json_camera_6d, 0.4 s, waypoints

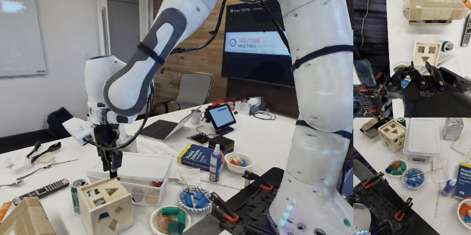R -207 167 668, -3 95 32, -65 -26 71, 44. Camera 632, 3 -94 -33
{"arm": {"position": [-0.207, 0.167, 0.668], "rotation": [-0.757, 0.187, -0.626, -0.653, -0.258, 0.712], "gripper": 0.044}}

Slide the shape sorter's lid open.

{"arm": {"position": [-0.225, 0.205, 0.674], "rotation": [-0.786, 0.179, -0.592, -0.618, -0.274, 0.737], "gripper": 0.044}}
